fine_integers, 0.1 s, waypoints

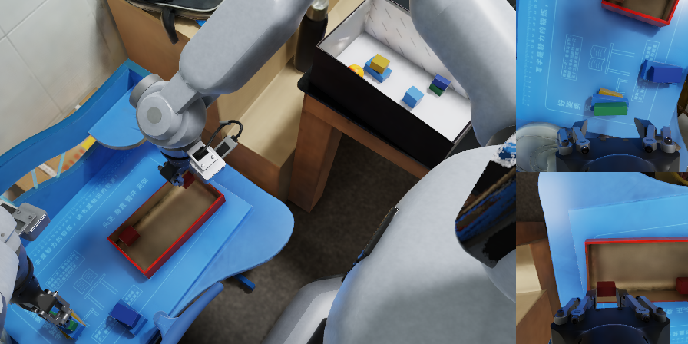R 465 -44 27, 11 -2 -99, 11 99 -1, 28. L 483 300 49, -10 17 -98, -97 -22 6, 70. Camera 126 184 912, 24 -33 -91, -81 -58 0
46511,-4391,2731,1699,30245,-222,2788,48258,29979,4859,-23880,19095,2798,6951

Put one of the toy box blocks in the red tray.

46389,-4225,2626,1659,30269,-165,2036,48321,30046,4851,-23839,19145,2825,6980
